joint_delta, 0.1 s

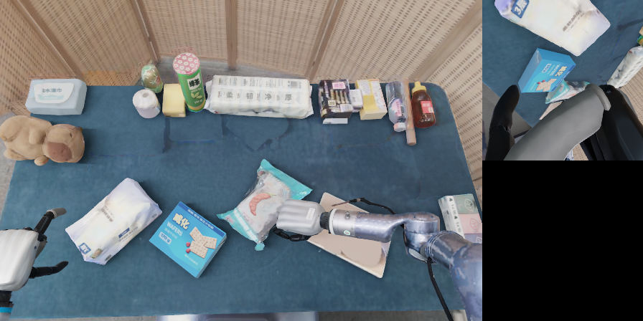R joints 63 -77 -14 -64 -125 56 50, 329 -132 71, -55 6 -83, 18 98 -5, 0, tips -18 102 99, -44 114 128, -43 84 83, -61 79 76, -72 80 61. L joints -3 -55 -1 -109 89 82 7, 297 374 215, 34 -53 -77, 92 3 39, 99, tips 21 74 137, 30 162 139, 29 76 82, 46 82 73, 59 83 56. Camera 236 -5 874, 36 0 -93, 2 -100 1

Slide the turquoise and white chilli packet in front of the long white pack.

R513486493520491505517500t500500501i500500500
